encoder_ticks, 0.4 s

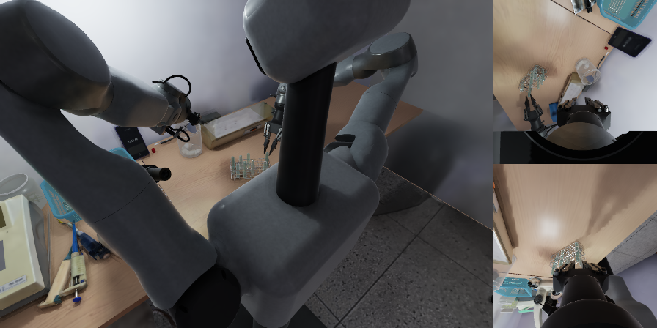R joints 92 27 -146 92 -120 -23 78, 343 -305 90, -21 61 -76, -95 -31 1, 22. L joints 89 82 -63 -108 60 -1 -6, 518 -113 250, 49 -59 -64, 87 34 35, 28. Camera -160 258 733, 54 -49 -69, -67 -74 0
3096,2357,388,3091,678,1791,2937,22,3058,2983,1326,816,2731,2036,1976,28

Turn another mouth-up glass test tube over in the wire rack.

3211,2400,371,3209,635,1867,2910,22,3058,2983,1326,816,2731,2036,1976,28
